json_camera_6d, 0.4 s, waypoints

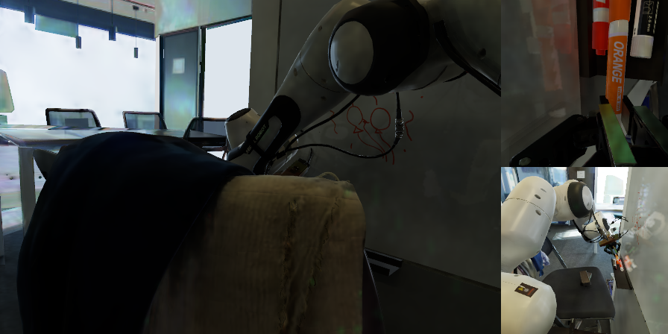R 74 162 968, 30 83 47, -65 54 -54, 16. Camera 439, 5 -99 -15
{"arm": {"position": [0.074, 0.162, 0.968], "rotation": [0.699, 0.144, -0.700, -0.650, 0.536, -0.539], "gripper": 0.016}}

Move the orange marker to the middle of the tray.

{"arm": {"position": [0.082, 0.122, 0.943], "rotation": [0.613, 0.207, -0.763, -0.734, 0.505, -0.453], "gripper": 0.000}}
